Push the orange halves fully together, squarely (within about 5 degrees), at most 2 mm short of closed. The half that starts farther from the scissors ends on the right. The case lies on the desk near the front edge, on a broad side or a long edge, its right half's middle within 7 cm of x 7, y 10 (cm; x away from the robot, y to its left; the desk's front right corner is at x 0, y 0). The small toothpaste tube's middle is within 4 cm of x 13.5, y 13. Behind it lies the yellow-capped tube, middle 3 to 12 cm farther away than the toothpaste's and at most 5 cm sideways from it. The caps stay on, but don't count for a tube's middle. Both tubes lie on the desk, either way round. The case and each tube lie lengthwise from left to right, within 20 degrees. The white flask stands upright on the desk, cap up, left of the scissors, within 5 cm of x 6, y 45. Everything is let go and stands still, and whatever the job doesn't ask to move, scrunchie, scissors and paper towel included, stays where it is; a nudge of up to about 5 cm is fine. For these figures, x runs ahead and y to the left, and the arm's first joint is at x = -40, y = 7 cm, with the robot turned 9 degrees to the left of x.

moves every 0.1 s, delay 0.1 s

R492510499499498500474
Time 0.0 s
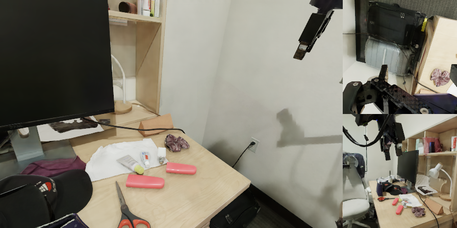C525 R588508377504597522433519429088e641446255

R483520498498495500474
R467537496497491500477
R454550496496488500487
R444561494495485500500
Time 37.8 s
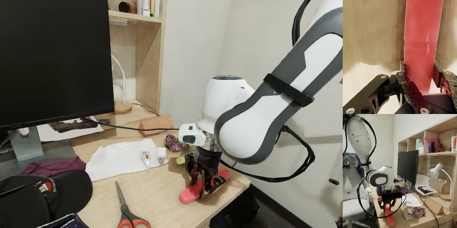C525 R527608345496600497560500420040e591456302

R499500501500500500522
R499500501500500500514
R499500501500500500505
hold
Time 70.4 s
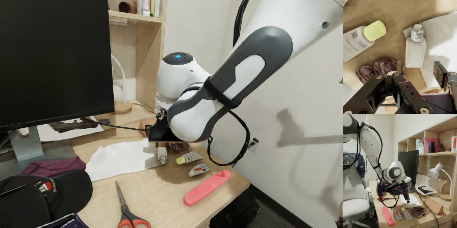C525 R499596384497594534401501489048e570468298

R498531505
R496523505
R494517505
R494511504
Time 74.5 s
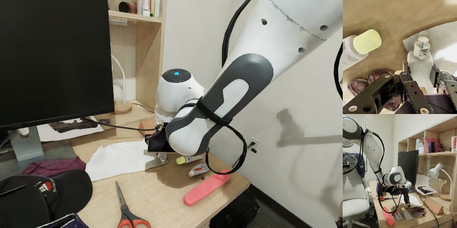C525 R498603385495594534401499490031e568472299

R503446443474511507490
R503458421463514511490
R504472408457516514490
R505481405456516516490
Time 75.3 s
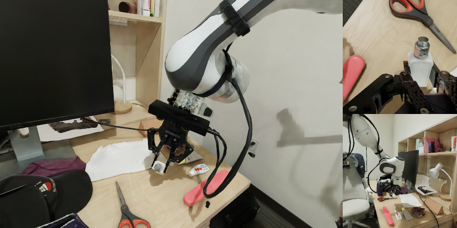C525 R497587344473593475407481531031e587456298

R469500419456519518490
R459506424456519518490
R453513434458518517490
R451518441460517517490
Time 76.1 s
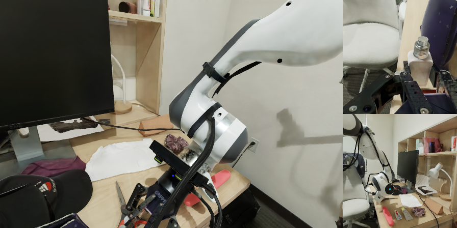C525 R482596299434542437431500572031e579467309

R481515507495502506490
R483508507496501505490
R484501506496501505490
R487500506497500504490
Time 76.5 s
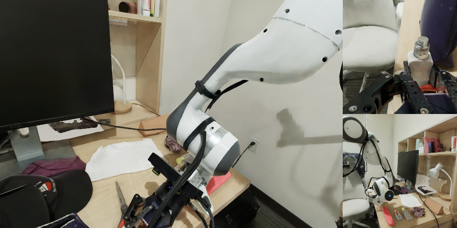C525 R480602299433538437432501573031e576473313

R488500505498500504490
R489500505498500504490
R490500504498500504490
R490500504498500504490
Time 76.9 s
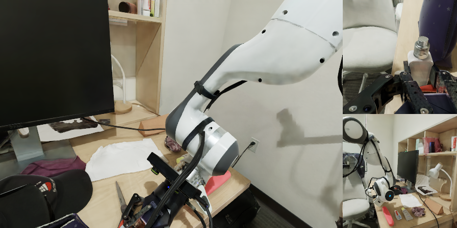C525 R479602299432538437432501573031e576474314

R491500504498500503490
R494500503498500502490
R497500502
hold
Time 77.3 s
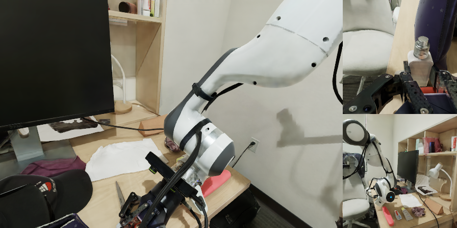C525 R477602300431534437432500574031e575476316

hold
R502500498
R502500498
R502500498
R502500498
R502500498
R502500498
R502500499
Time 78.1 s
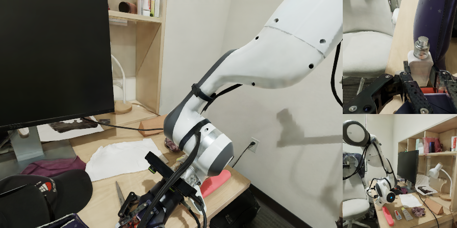C525 R476602300431534436432500574031e575476316

R502500499
hold
R502499500500500499525
R502499500500500499525
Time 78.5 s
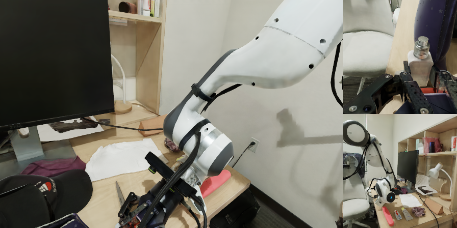C525 R476602300431534436432500573031e575476316

R510495507500500499525
R518492516500501499517
R531480530505496499507
R542468541510491499500
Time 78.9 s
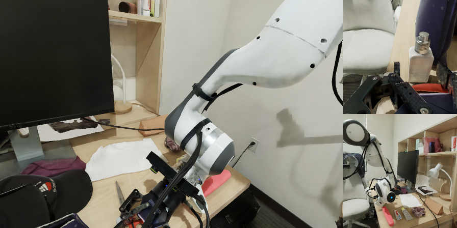C525 R479602302432536436431499572056e576475316

R540458541518482499500
R535451535525475498500
R528451526530471498500
R521452520532469497500
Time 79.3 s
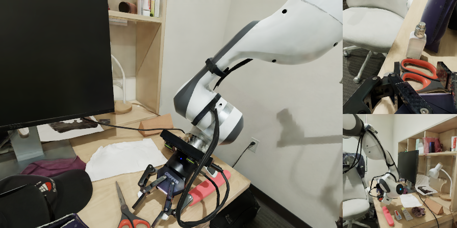C525 R491594315446550432418487556056e583467312

R518456519533468497500
R517460521534468497500
R517464524535468497500
R517465526535468498500
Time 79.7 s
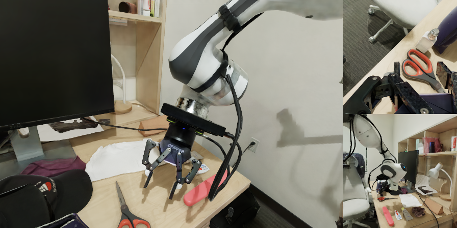C525 R497581321471574439404477517056e589457302

R517465527535468498500
R517464526534468498500
R517466525532469498500
R517468523531470499500
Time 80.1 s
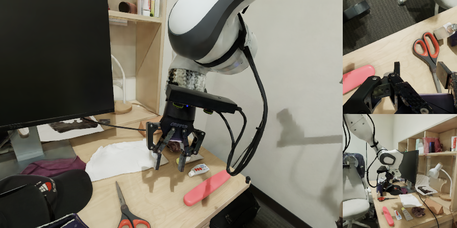C525 R502571329492593464405482475056e594451292

R517474519526474499500
R517478515522477500500
R515484511517481500500
R512488509513484500500
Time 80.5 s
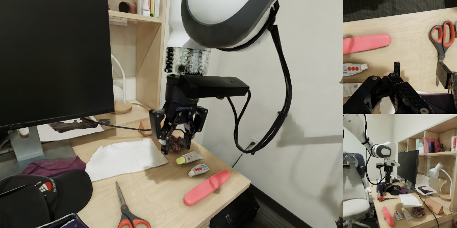C525 R506562335500600491414495449056e600447285

R509493505508489500500
R505497502504493501500
R503500501501496501500
R502502501500497501500
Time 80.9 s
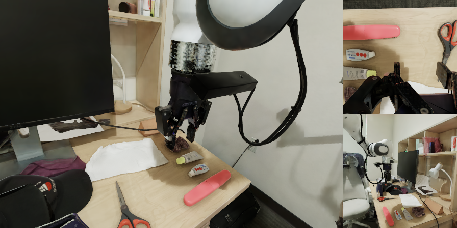C525 R508560337501600500419500441056e603446282

R502502501500497501500
R502501501500497501500
hold
hold
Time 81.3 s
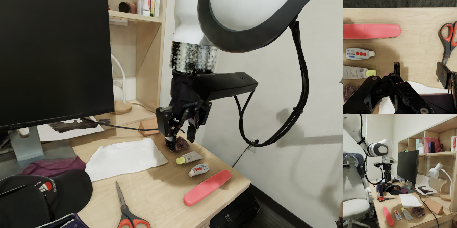C525 R509560337500600500420500439056e604446282

hold
hold
R499500498
R499500498
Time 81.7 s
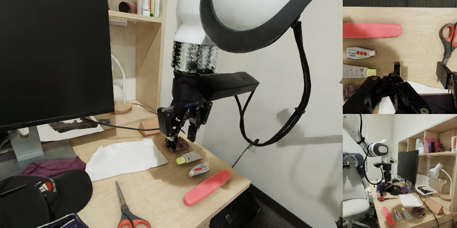C525 R509560337500600500421500438056e604446282

hold
hold
hold
hold
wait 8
